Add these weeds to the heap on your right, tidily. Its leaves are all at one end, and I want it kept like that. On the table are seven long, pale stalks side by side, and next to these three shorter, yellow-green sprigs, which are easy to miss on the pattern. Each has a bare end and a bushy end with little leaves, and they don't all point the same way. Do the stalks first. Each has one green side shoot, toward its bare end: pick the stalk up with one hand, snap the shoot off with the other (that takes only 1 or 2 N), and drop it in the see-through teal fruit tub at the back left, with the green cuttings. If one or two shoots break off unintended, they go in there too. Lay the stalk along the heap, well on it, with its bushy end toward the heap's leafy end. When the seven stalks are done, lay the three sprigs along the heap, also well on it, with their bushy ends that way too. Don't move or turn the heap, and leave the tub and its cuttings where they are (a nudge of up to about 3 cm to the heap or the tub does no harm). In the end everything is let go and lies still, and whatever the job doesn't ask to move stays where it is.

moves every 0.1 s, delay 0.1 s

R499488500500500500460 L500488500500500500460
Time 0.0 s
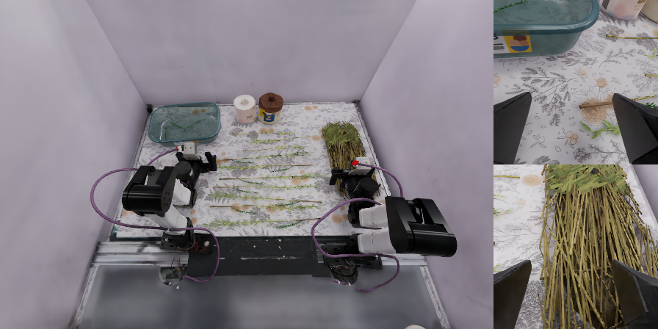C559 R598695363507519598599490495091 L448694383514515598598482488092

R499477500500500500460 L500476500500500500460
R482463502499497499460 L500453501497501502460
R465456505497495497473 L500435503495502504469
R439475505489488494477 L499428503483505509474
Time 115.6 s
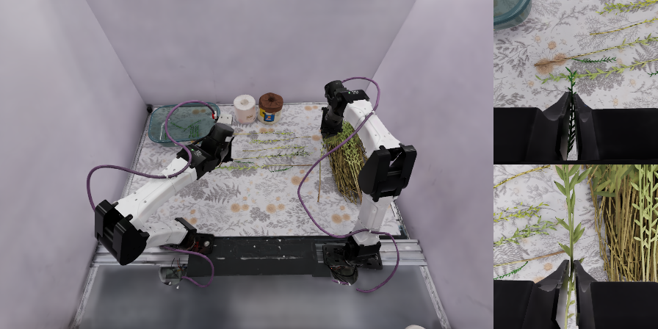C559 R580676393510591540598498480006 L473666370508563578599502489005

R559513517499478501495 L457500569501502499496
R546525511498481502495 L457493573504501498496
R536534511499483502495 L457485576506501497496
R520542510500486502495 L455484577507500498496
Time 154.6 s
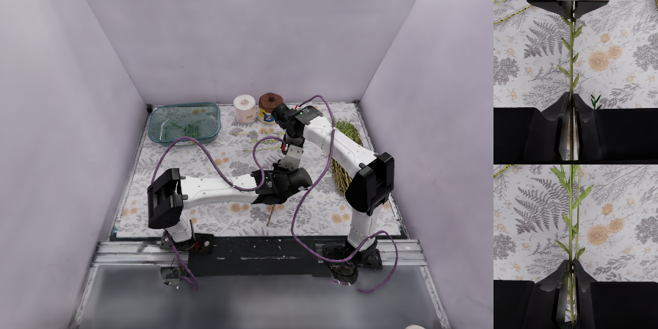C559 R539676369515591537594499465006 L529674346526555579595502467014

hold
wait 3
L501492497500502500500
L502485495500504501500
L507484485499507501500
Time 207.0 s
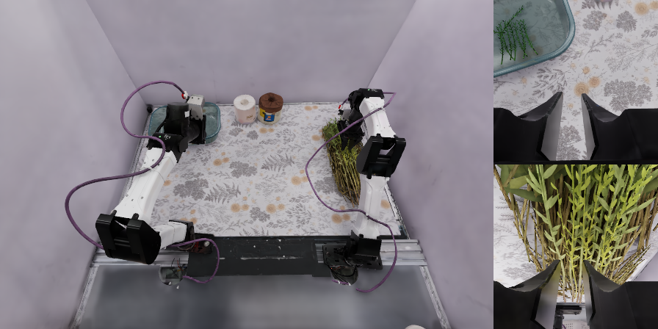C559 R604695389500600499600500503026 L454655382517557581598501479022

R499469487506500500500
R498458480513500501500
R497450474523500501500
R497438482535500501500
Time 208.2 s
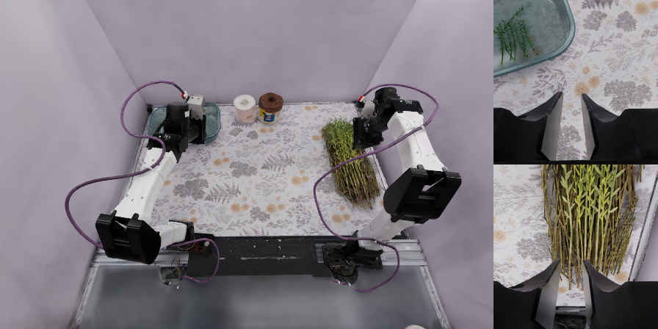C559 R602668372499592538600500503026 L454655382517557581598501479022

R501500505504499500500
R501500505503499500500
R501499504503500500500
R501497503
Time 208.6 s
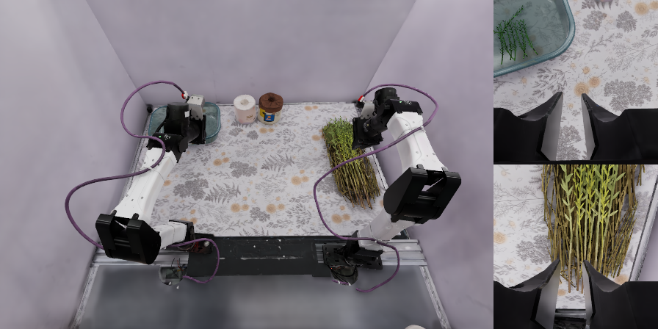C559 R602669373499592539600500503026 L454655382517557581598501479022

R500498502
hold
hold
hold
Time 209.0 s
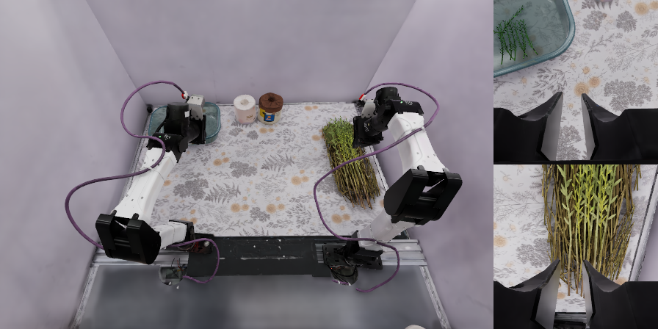C559 R602668374499591542600500503026 L454655382517557581598501479022

hold
hold
hold
hold
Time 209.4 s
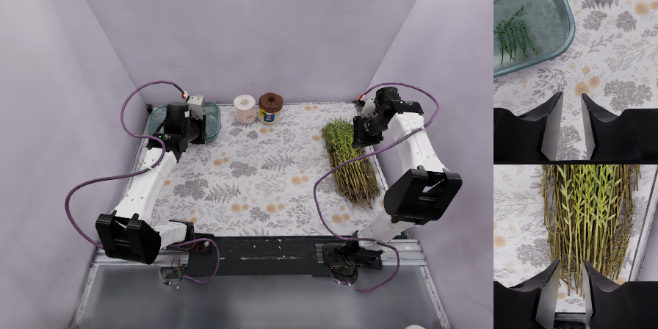C559 R602668374499591542600500503026 L454655382517557581598501479022

hold
hold
hold
hold
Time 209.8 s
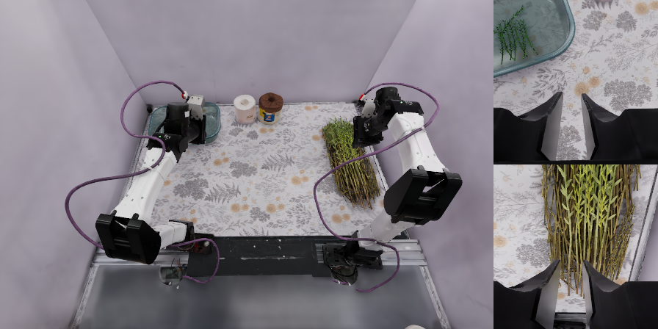C559 R602668374499591542600500503026 L454655382517557581598501479022

hold
hold
hold
hold
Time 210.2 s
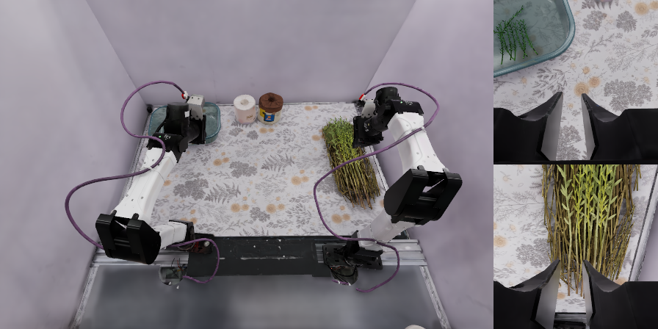C559 R602668374499591542600500503026 L454655382517557581598501479022

done
